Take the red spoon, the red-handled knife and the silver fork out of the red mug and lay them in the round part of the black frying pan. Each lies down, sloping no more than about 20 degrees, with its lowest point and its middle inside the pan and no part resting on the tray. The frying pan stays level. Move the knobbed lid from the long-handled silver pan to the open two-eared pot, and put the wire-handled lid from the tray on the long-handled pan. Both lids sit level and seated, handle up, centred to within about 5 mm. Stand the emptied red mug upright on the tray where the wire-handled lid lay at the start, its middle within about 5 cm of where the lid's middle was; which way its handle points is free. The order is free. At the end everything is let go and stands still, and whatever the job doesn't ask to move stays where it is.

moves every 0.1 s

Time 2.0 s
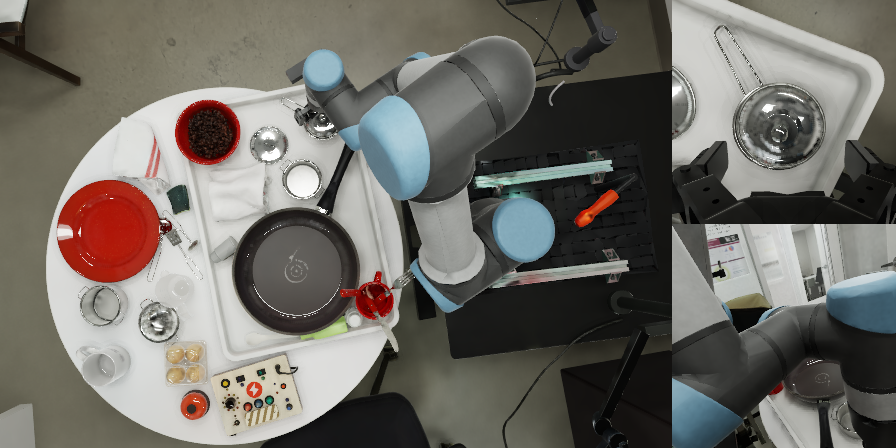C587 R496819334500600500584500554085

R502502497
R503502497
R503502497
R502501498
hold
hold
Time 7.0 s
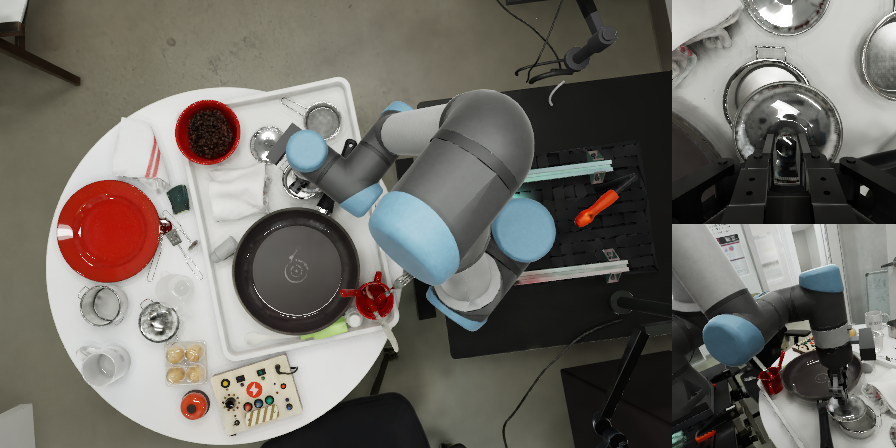C587 R488816295501600499561500580015

R491512499
R490512498
R490512498
R490512498
R491511499
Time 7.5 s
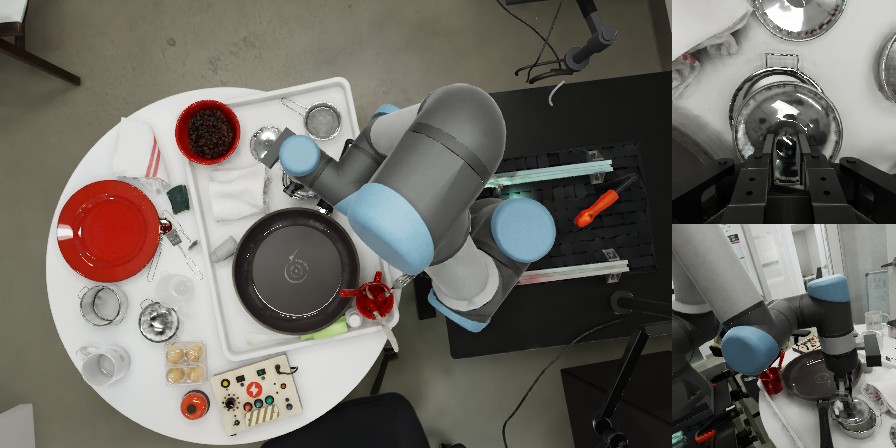C587 R485821294501600499561500580015

R491510499
R493508499
R495508500
R498508501
R498507501
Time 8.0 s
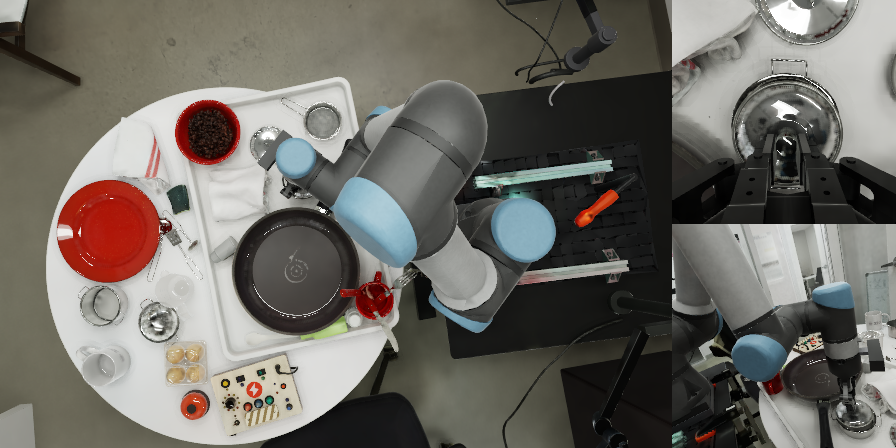C587 R483825293501600499561500580015

R498506501
R498504501500500500516
R499503501500500500516
R498501501500500501516
R499500501500500501508
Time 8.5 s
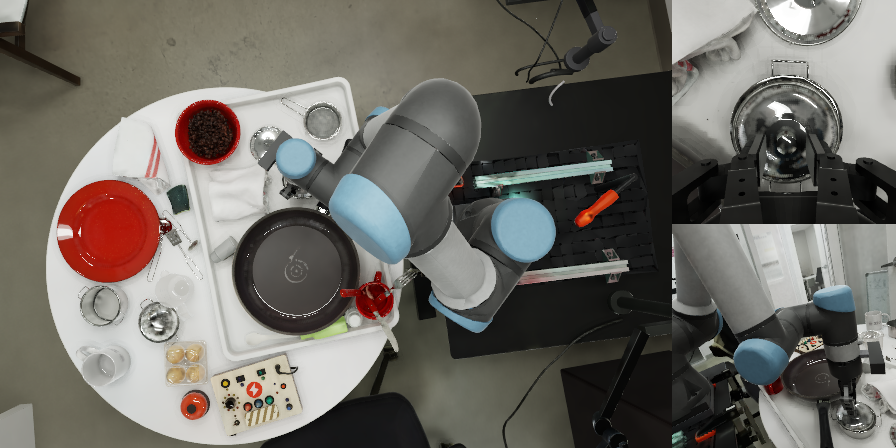C587 R483826293500600499561500580031

R499496501
R500492501
R499488501500500500505
R499487501501500500505
R499487501501500500505
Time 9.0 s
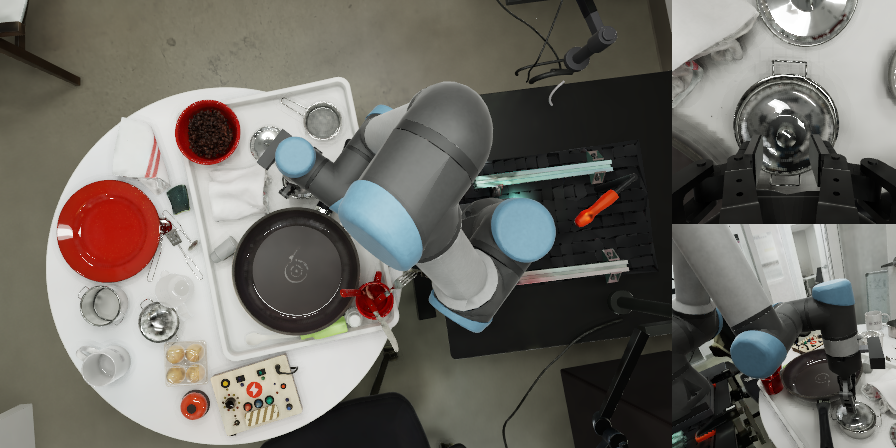C587 R483823294501600500561500580036

R499487501
R499491500
R499495500
hold
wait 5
R493502507500498500500
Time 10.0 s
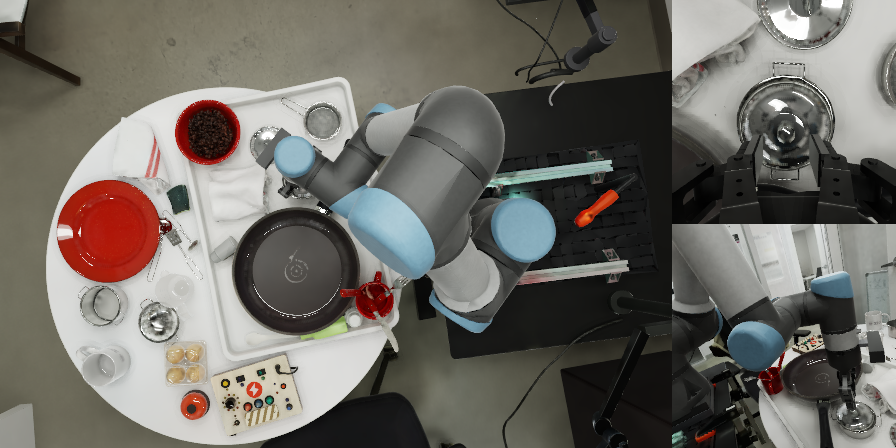C587 R483820294500600500560500580036

R475507524500492500500
R455514544500484500500
R444519558500480500500
R448520556499481500500
R464515542499487500500
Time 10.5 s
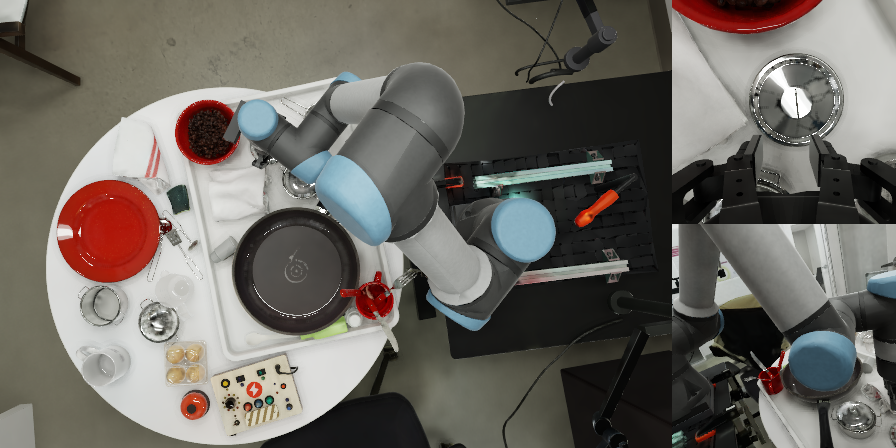C587 R463826314500600500540500592036

R484508520500493500500
R497503506
R501502501
R500502501
R500502500
R500502500
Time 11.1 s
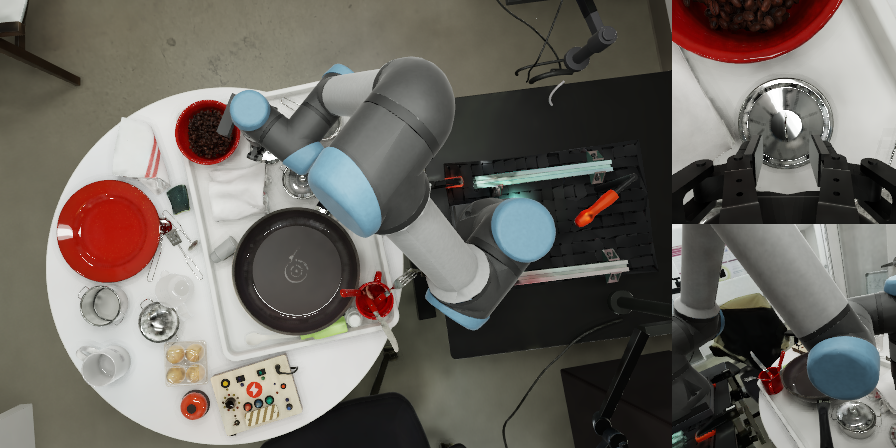C587 R461827317500600500536500593036

hold
hold
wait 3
R500506501500498500486
R500511501500496500486
R500516501500495500487
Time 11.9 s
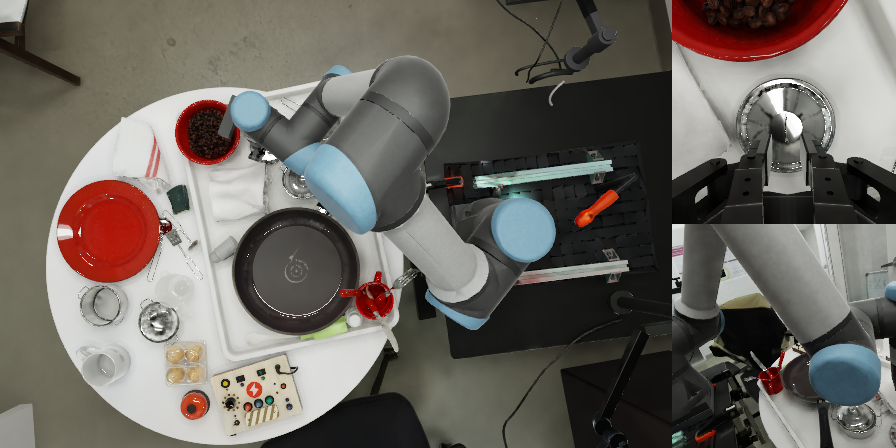C587 R461830317500600500533500594022

R500515501500495500500
R500516500500497500500
R500515500
R499513500
R499511501
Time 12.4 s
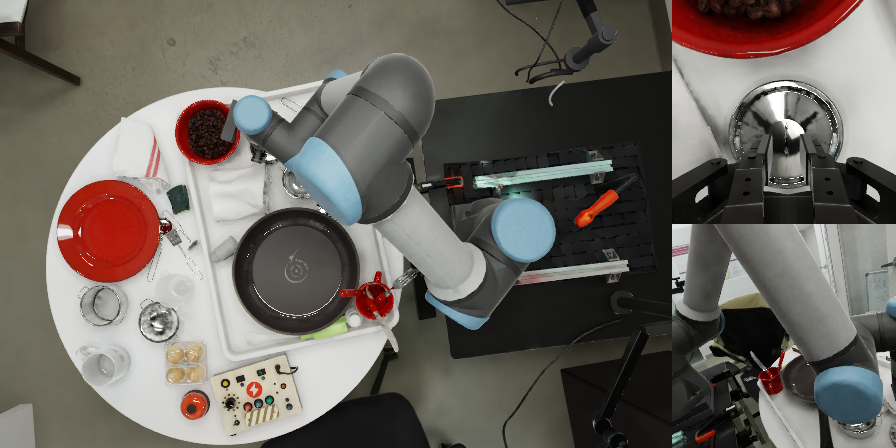C587 R461836317500600500530500595022

R500508501
R500507500
R500503500500500500478
R500501500500500500478
R500499500500500500479
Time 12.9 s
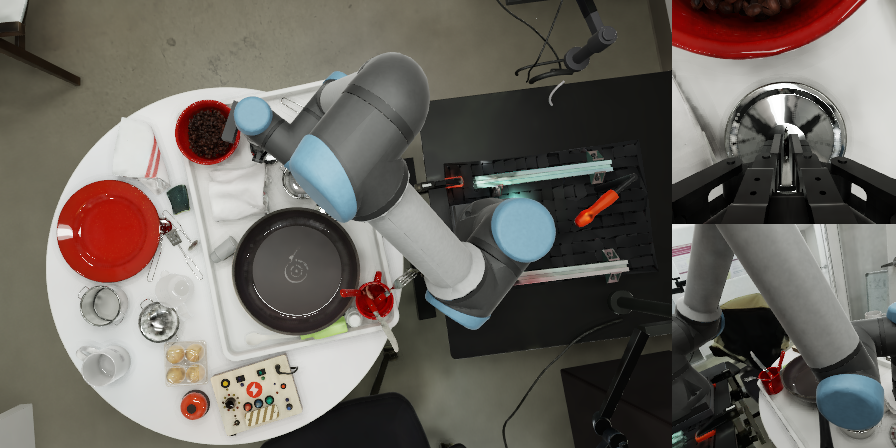C587 R461839317500600500530500595005

R500498500500500500493
R500498500
R500497500
R500493500
R501488500
R502486500
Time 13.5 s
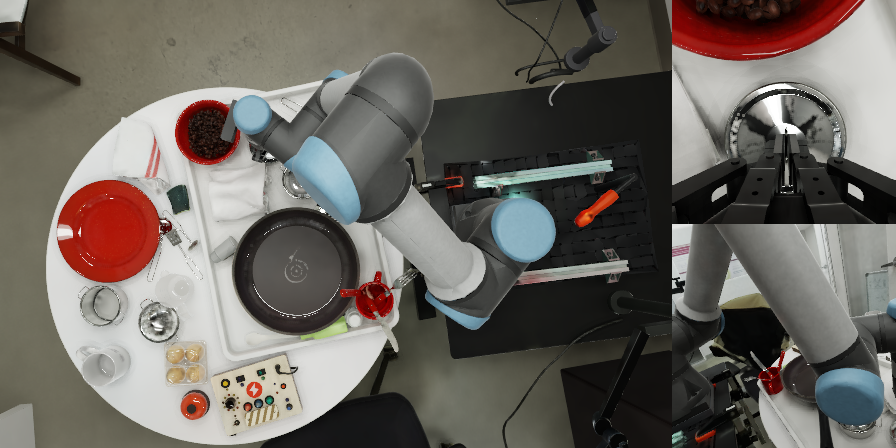C587 R461836317500600500530500595003

R504485500
R504486500
R505485500
R504486501
R505485501
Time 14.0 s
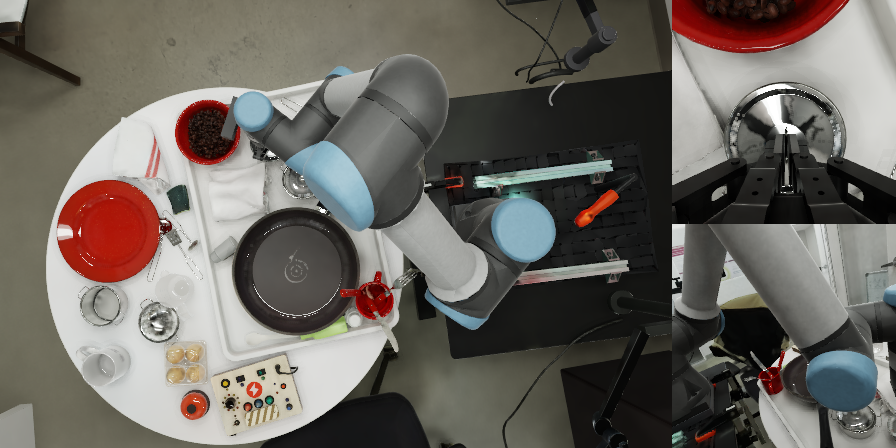C587 R462830317500600500530500596003

R503490501
R502495500
hold
hold
R520498508500505500497
R562494521500515500497
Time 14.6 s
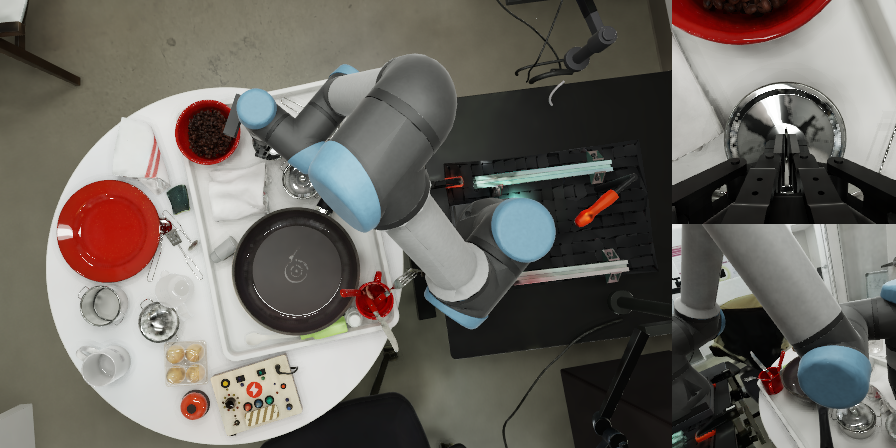C587 R467828319500600500533500594003

R598490527500524500497
R591489519500523500497
R548494508500512500497
R512498502500503500497
hold
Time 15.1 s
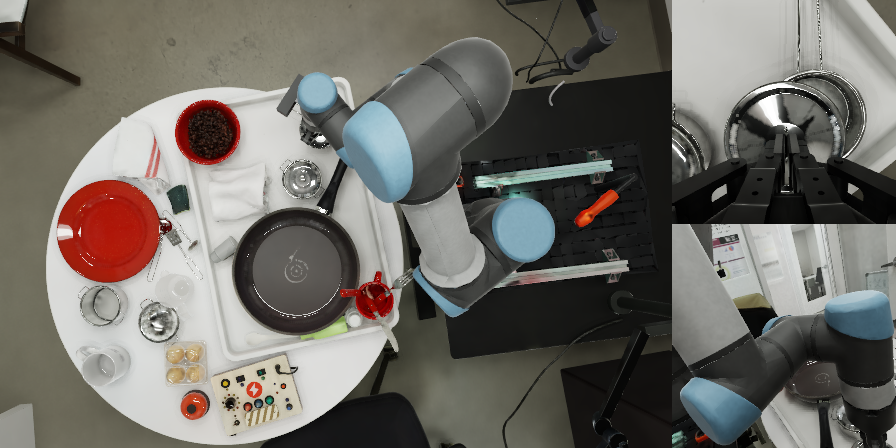C587 R493825325500600500553500585003

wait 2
R501502505
R502504509
R503507513
R503507513
R503505509
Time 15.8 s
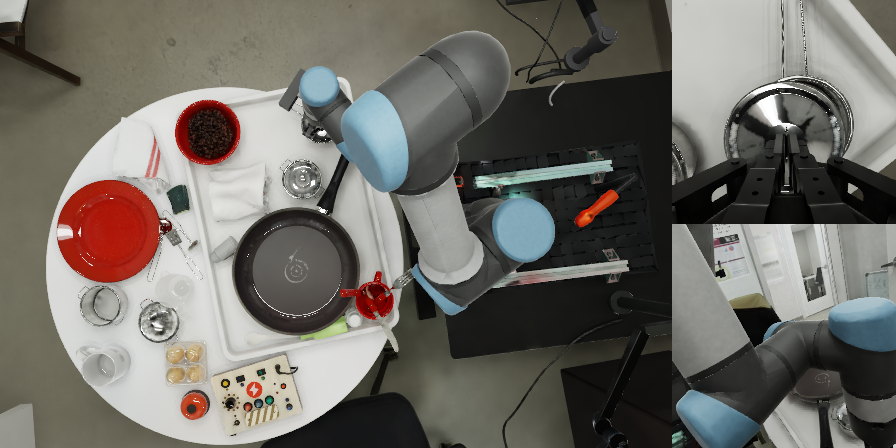C587 R494827329500600500553500585003

R503504509
R503505509
R502506509
R501507505
R500508502
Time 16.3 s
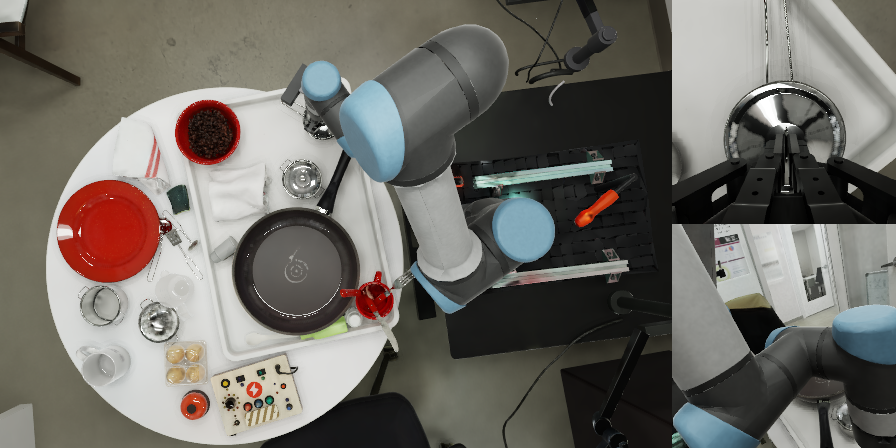C587 R495829332500600500553500585003

R501508501
R500507501
R500505501500500500516
R500504500500500500516
R500502500500500500516
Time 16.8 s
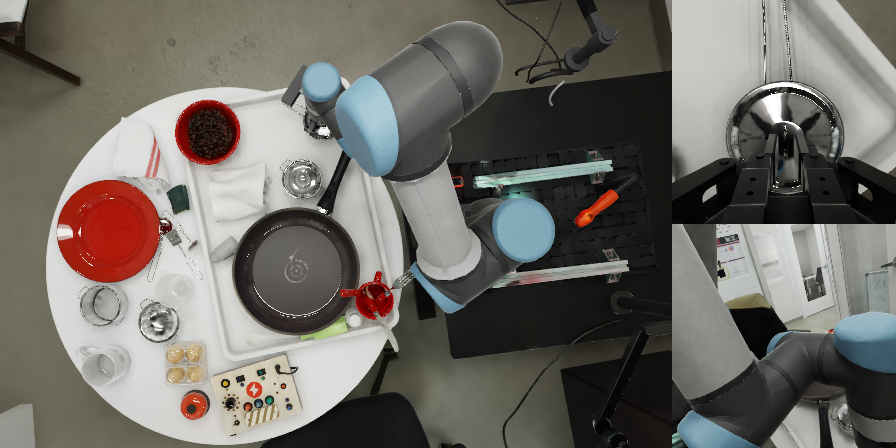C587 R495831332500600500553500585016

R500502500500500500505
R501497500
R501493500
R501488500500500500523
R500488499500500500523
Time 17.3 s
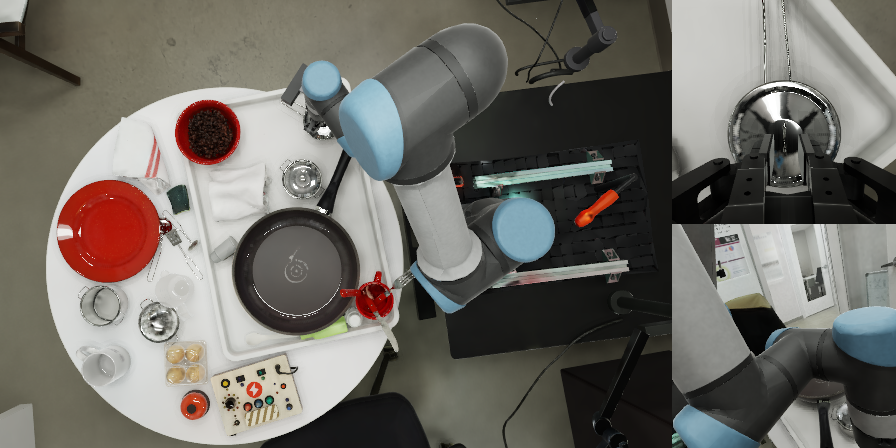C587 R495829332500600500553500585026

R500488499500500500523
R501488499500501500510
R501492499
R501496499
hold
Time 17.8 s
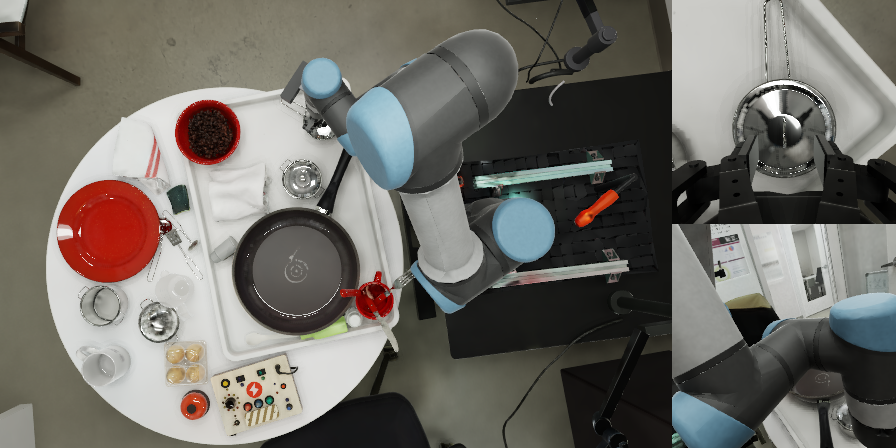C587 R495825332500600500554500584042

hold
R498497494500499500500
R492491480500498500500
R484483458501495501500
R479475435502493502500
R478468414503491502500
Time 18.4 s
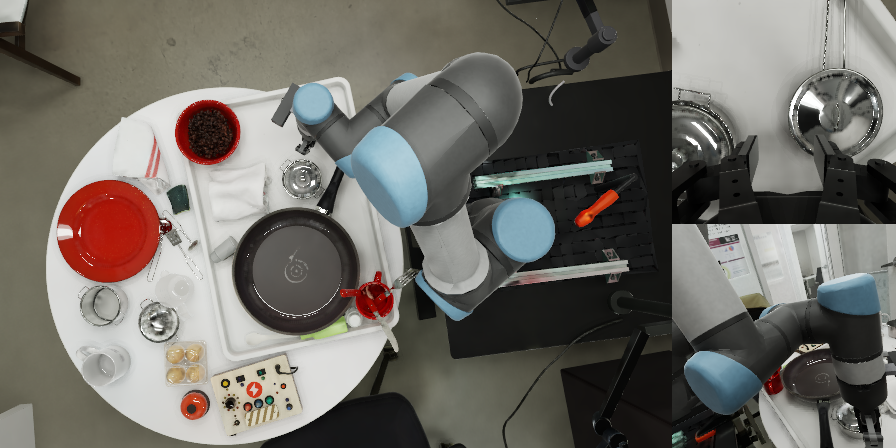C587 R490818315499600502548499588042

R484464399503490503500
R494463388503489504500
R507465383503488505500
R520467383503488505500
R533471389502488505500
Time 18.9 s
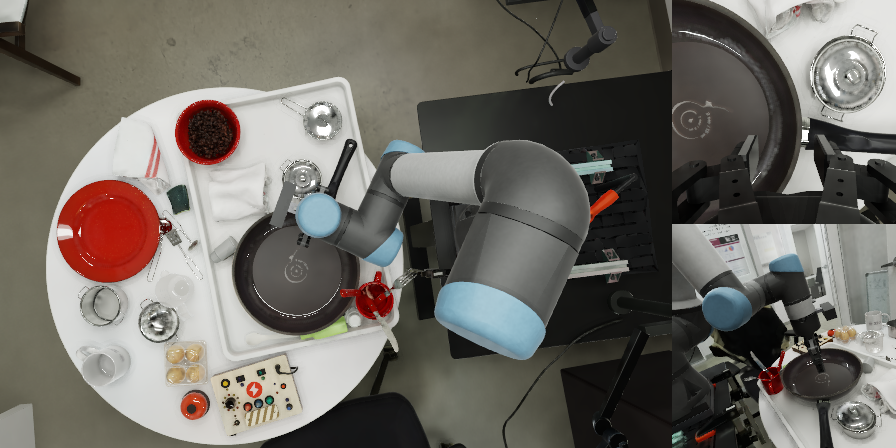C587 R490803264492600505532497595042

R543475399501488505500
R549480413500489505500
R550485429499490505500
R547489445499492504500
R538493461499494503500
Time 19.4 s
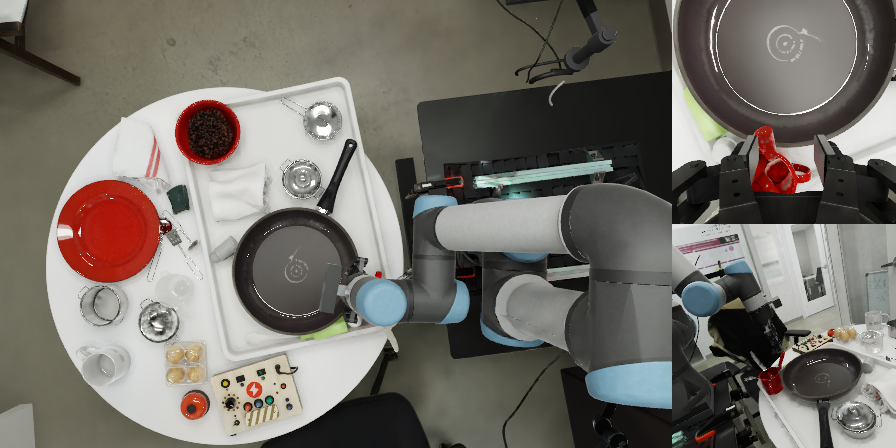C587 R511795229484599503517500599042

R524496477500496502500
R511499491
R503500498
R500500500
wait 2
R499505500
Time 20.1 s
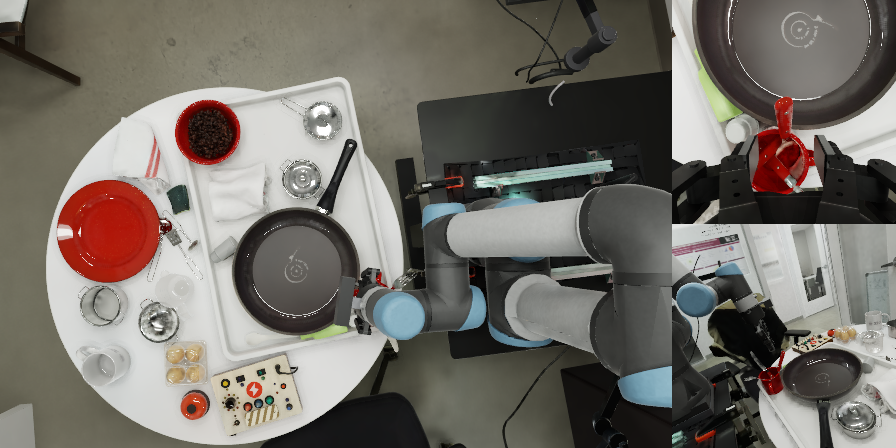C587 R515794225483598503514500599042

R498511500
R497515500
R497516500500499499500
R498515500
R498516500
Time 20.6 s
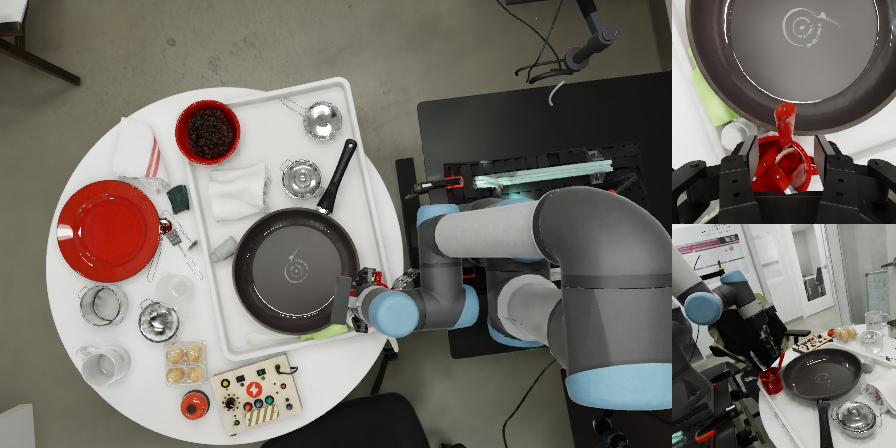C587 R514801225483599503514500599042

R498515501
R498516501500499500500
R498516501
R498516500
R498516500
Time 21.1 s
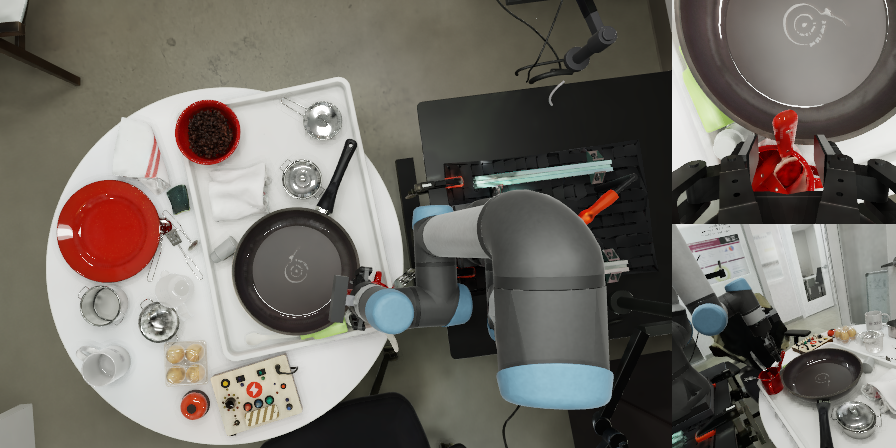C587 R513807225483598503513500599042

R497515500
R497514500
R497511500
R498509500
R498507500
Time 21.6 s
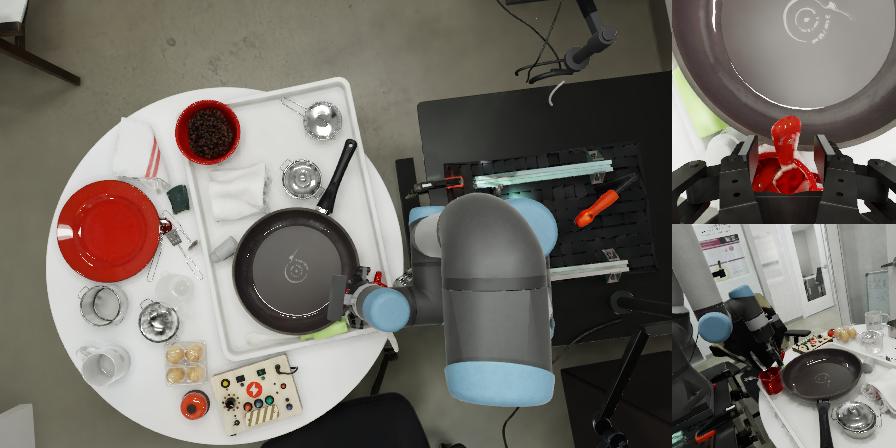C587 R512813225483599503513499599042

R498504500499500500460
R498501500499500500460
R498499501500500500460
R499499500500500500474
R499498500500500500485
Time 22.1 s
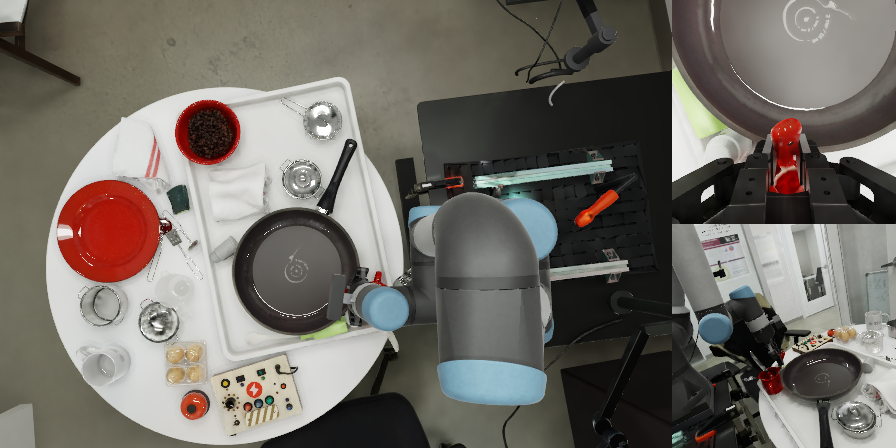C587 R512813225483599502513500599015

R499498500500500500485
R496493501500500500485
R494489501
R491486500
R492486500
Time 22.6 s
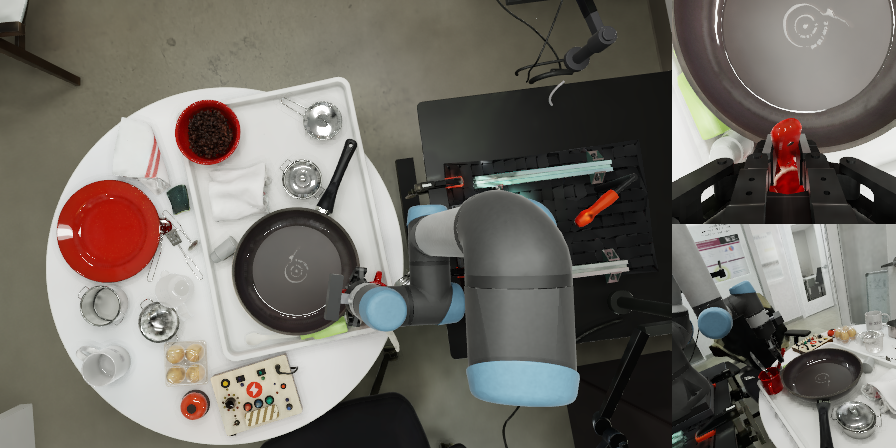C587 R510809226484599502513500599015

R492486500
R494485501
R495485500
R496484500
R497484500
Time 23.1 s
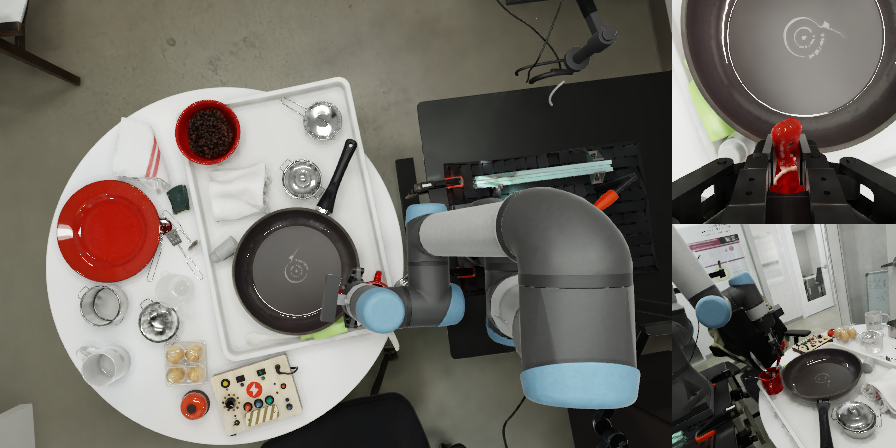C587 R509803226484599502513500599015

R497483500
R498484500
R497483500
R498484500
R497483500
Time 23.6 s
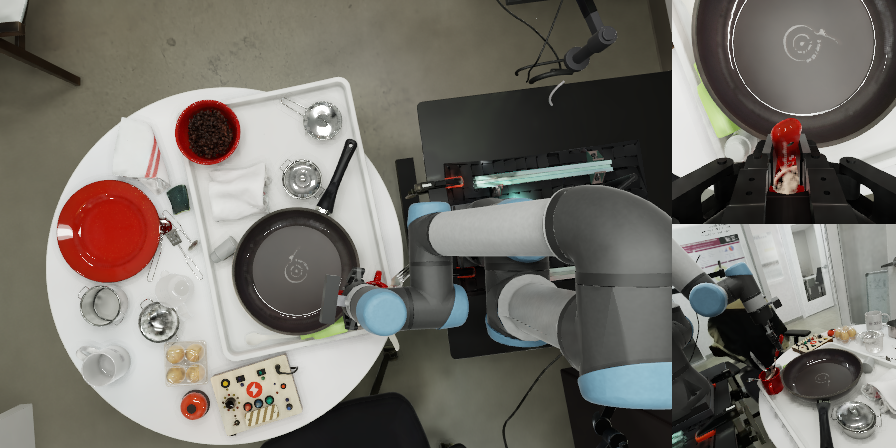C587 R509796226484599502513500599015

R498484500
R498483500
R498484500
R498483500
R498489500
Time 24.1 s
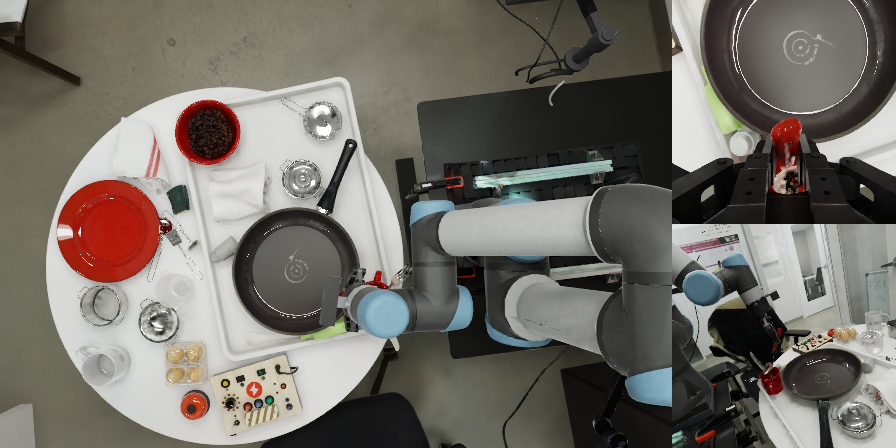C587 R509789226484599502513500599015

R498494500
R498499500
R498499500
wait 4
R497501501500500499490
R489505503500500495490
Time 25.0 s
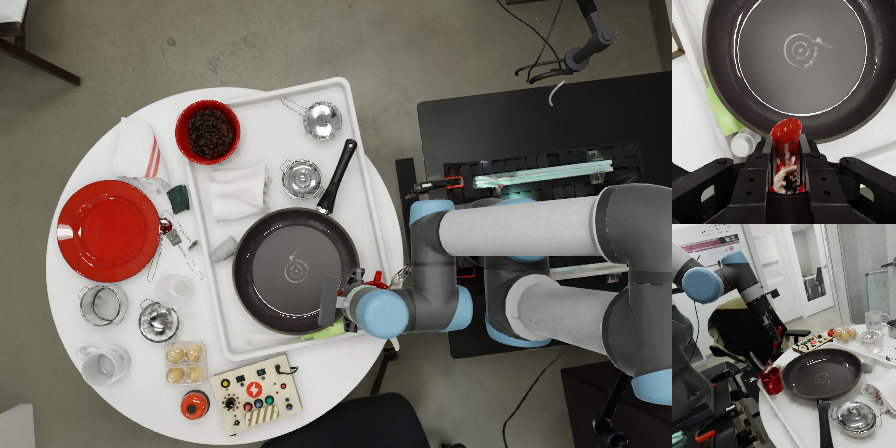C587 R508788226484599502513500599015

R478510506500501490490
R467516511500502485490
R459522515500502481490
R454529519499502477490
R454536523498502475490
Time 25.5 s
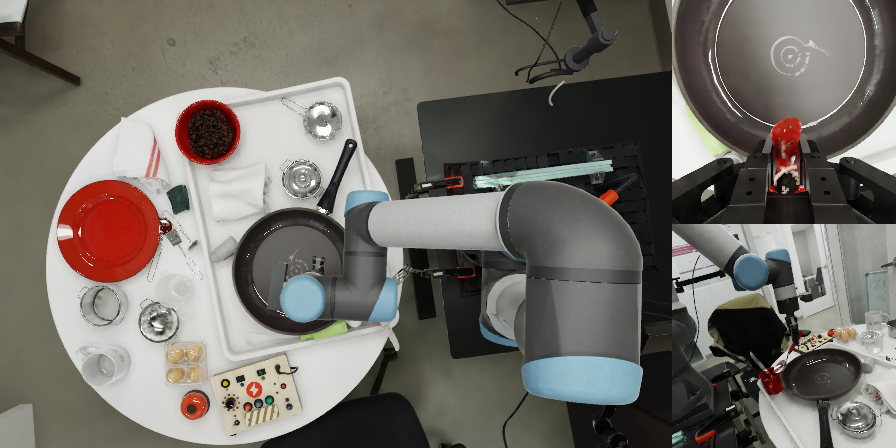C587 R491797232512599501515497599015

R455542526497503474490
R460546528496503473490
R465548528495504474490
R472548528494504476490
R478545525494503479490
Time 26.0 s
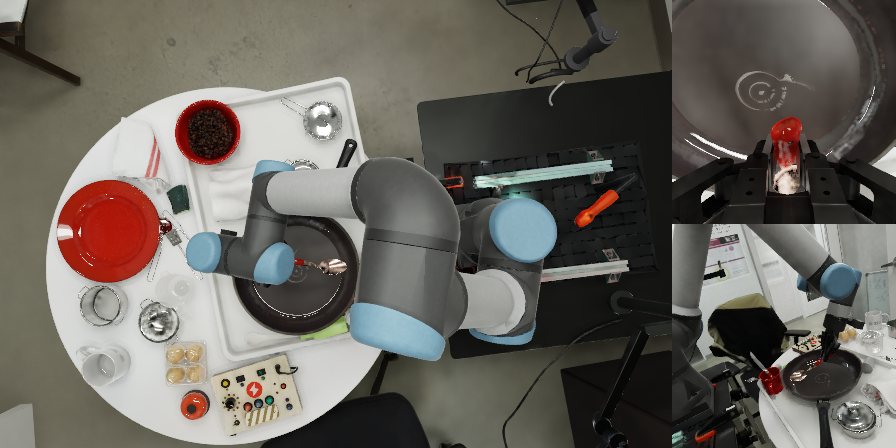C587 R474818245549587492519498598015

R485540521495502482490
R491531516496502486490
R496520510497502491490
R499509504499501496490
R501503501
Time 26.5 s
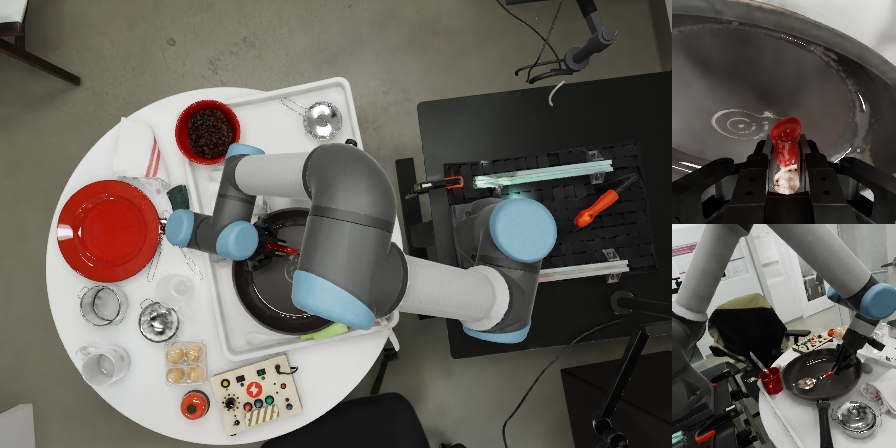C587 R471828251562577486522500598015

hold
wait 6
R500504499
R500509499
R500510499
R500509500
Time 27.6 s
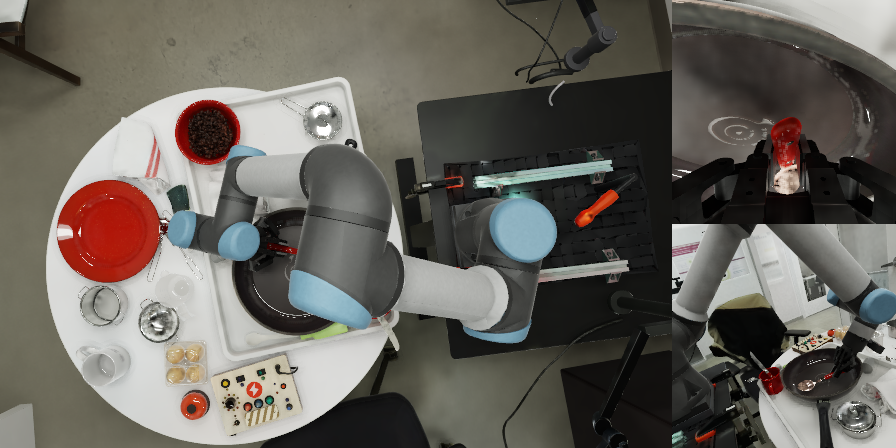C587 R471831251563577486521500598015

R499508500
R499508500
R499506500
R499504500500500500514
R499503500500500500513
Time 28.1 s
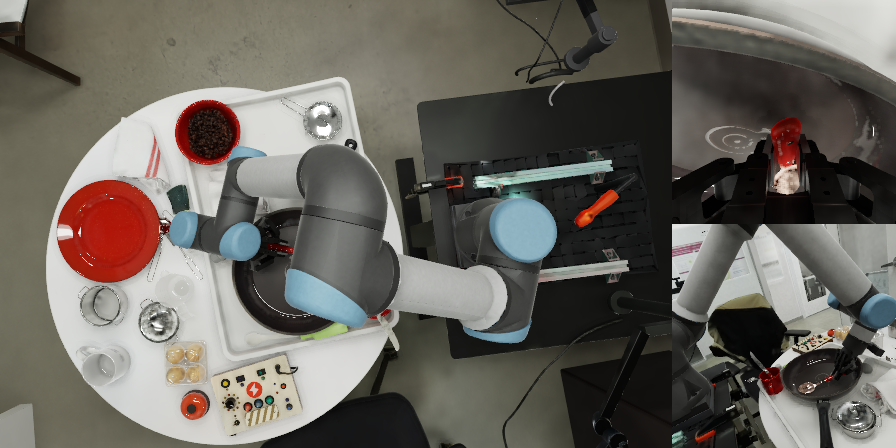C587 R471834251563577486521500598018

R498502500500500500513
R498501500500500500506
R498496500
R499492500
R499488500
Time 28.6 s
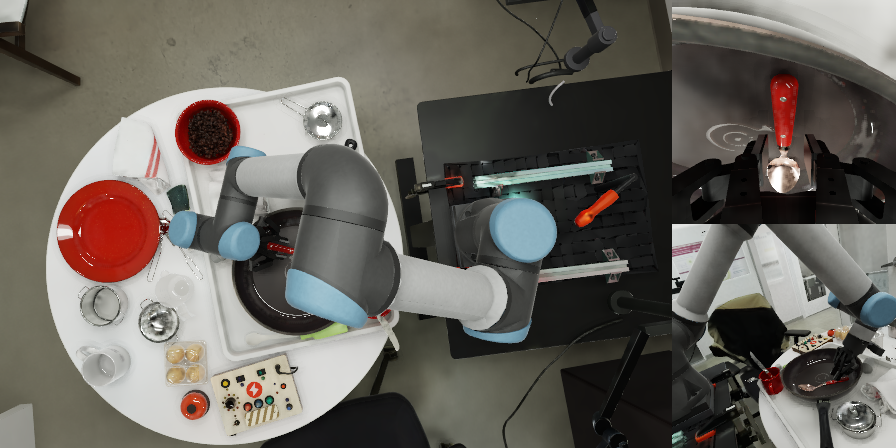C587 R471832251563577486521500598028

R499487500
R499487500500500500514
R499487500500500500514
R499491500500500500514
R499494500
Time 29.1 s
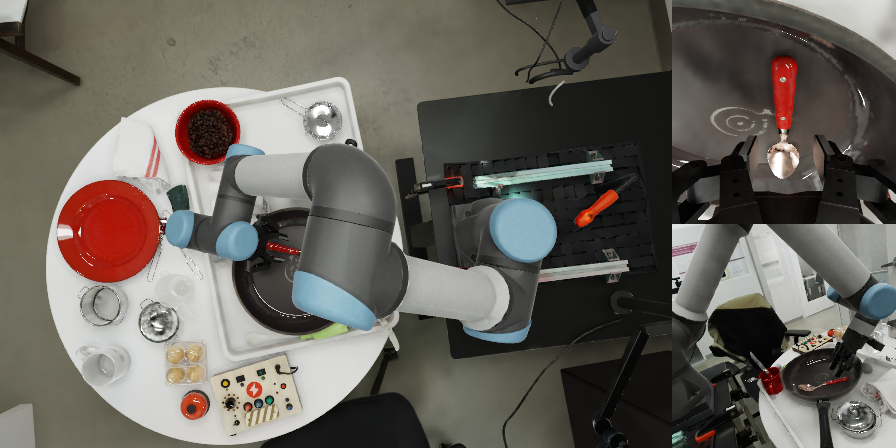C587 R471828251563576486521500598042

R499498500
R499498500
R499498500
R499498500
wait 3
R502498498500501501500
R510496493500505501500
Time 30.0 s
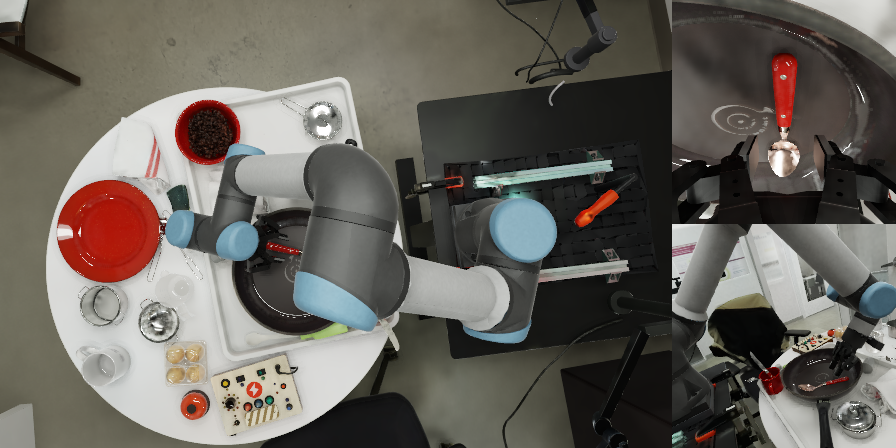C587 R472827250562577486522500597042

R521492486501510502500
R533488479501516502500
R543483473501520502500
R551481467501524502500
R557479463501526502500
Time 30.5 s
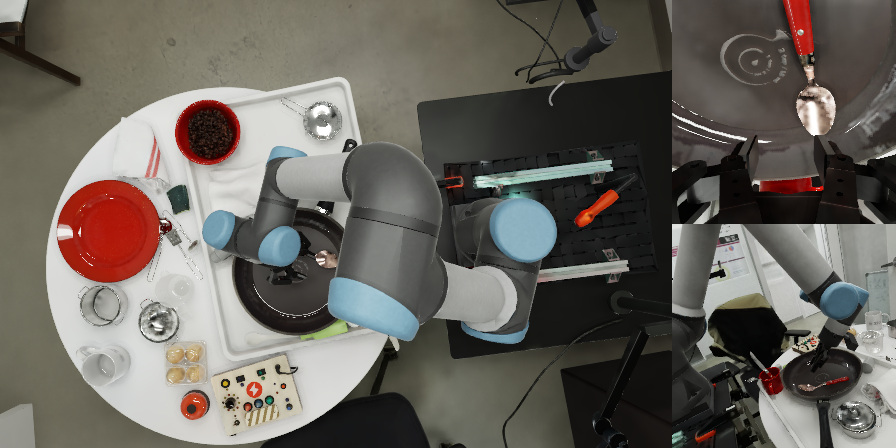C587 R489821239554579471549499587042

R561479460500527501500
R562478459499527500500
R562479459498526500500
R560481460498525499500
R554483464498522499500
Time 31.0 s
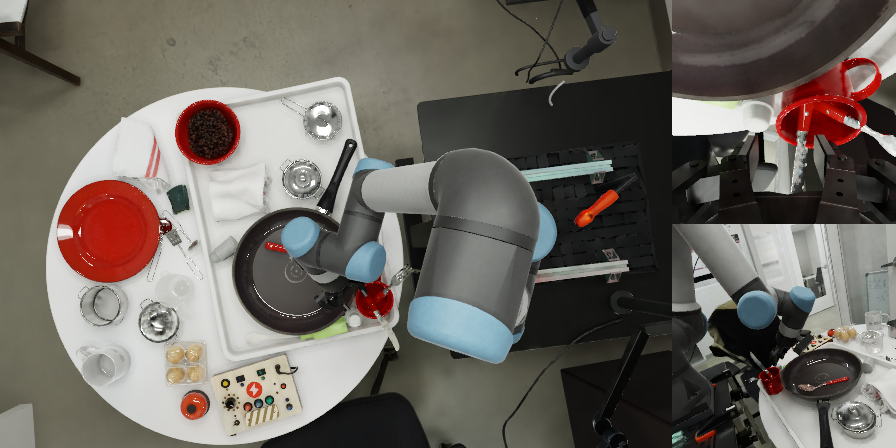C587 R517811219538578450579500561042

R546486469498518498500
R535490476498514499500
R522494485498509499500
R510497494499504499500
R502499499
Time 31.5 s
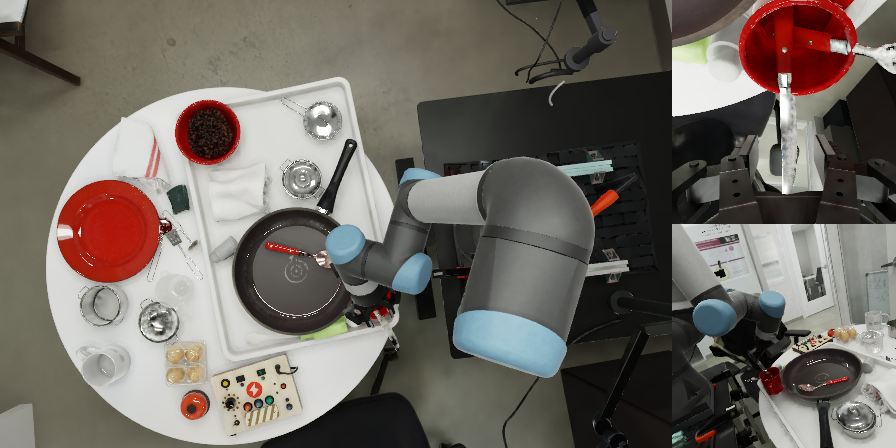C587 R529807211530576443588500547042

hold
hold
hold
R502505498
R503509496
R505512494500499500500
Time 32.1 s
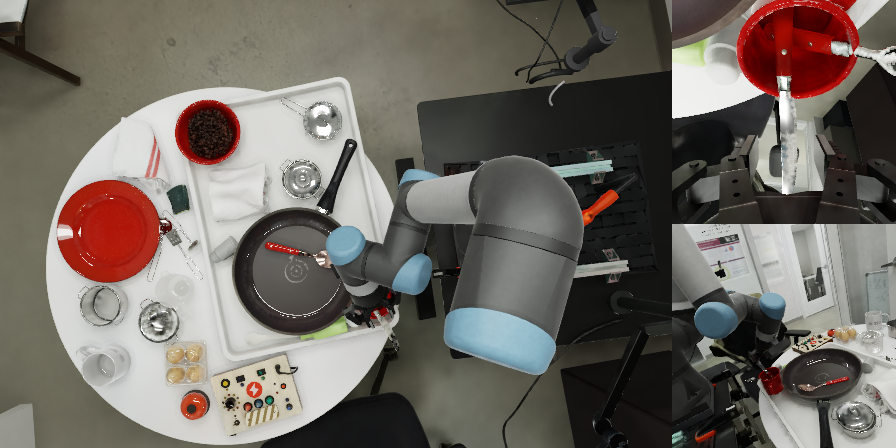C587 R529809210530576443588500547042

R506511493
R507511493500498500500
R507511493
R506511492
R506511491
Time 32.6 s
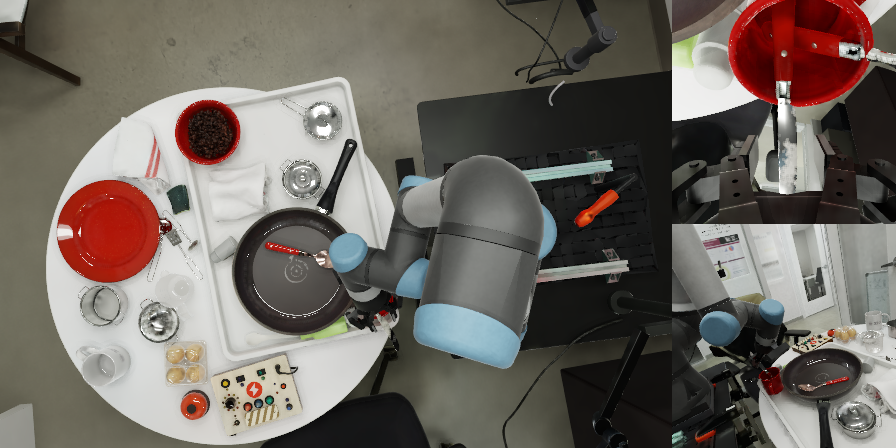C587 R531814207531577444587500549042

R506510492
R506509493
R505506495
R505505496
R504502497500500499460
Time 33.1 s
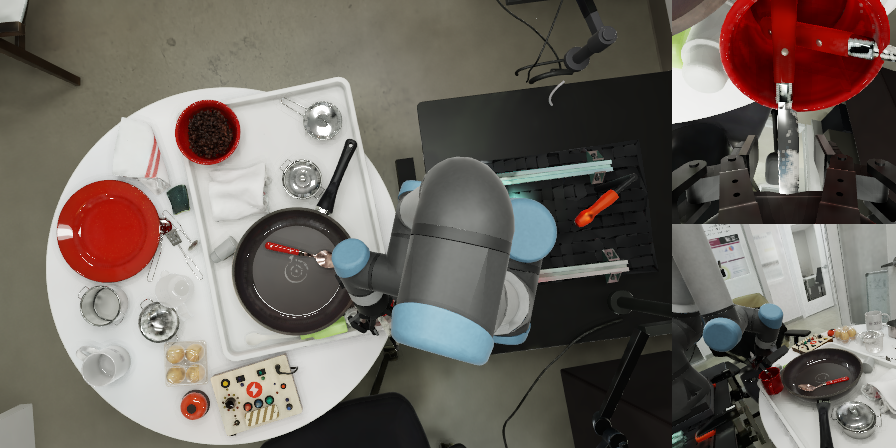C587 R532817205531577444587500549041

R503501498500500499460
R502499499500500500460
R501499500500500500474
R501499500500500500485
R501499500500500500485
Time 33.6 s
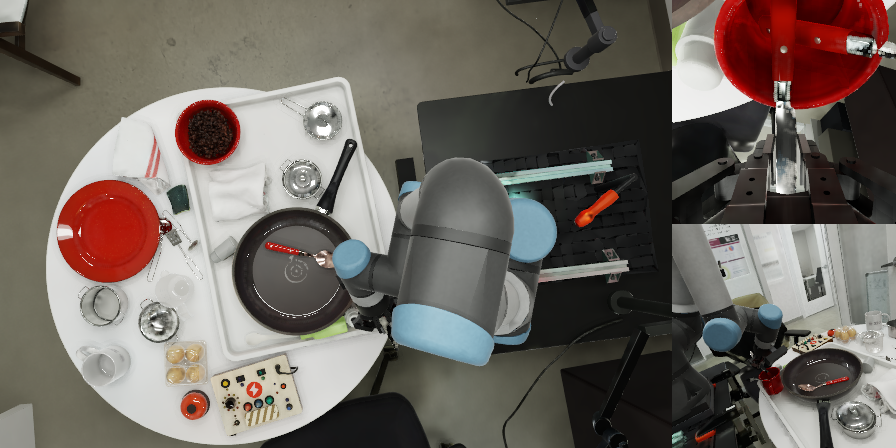C587 R533817205532577444587500549015

R502494497500500500485
R503490494
R504487492
R505488493
R505487494
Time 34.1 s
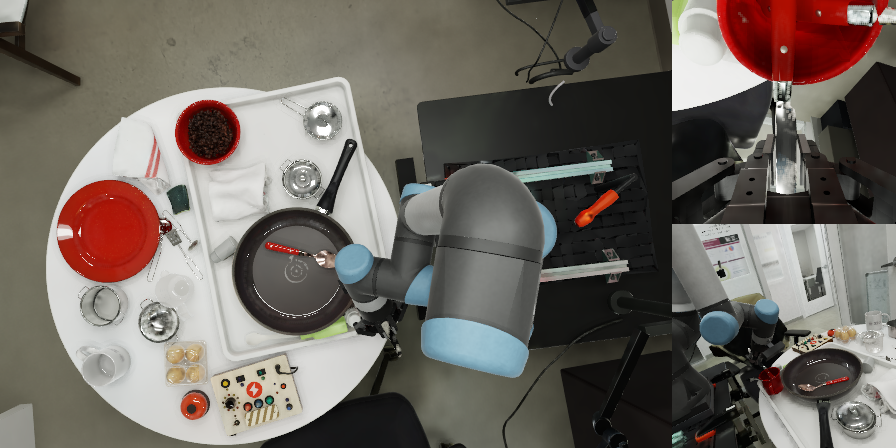C587 R534813202531577444587500549015

R504487495
R503486496
R503485497
R502485498
R501485499
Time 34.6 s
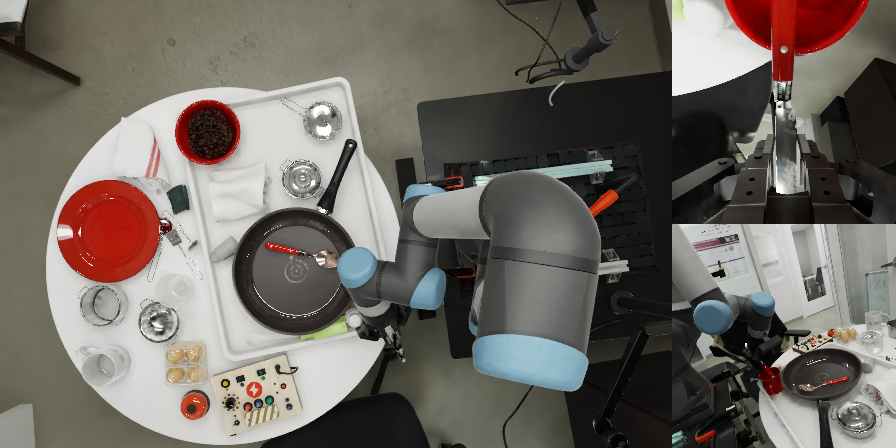C587 R535806201532577444587500549015

R500485499
R500484500
R499484500
R499484500
R499485500
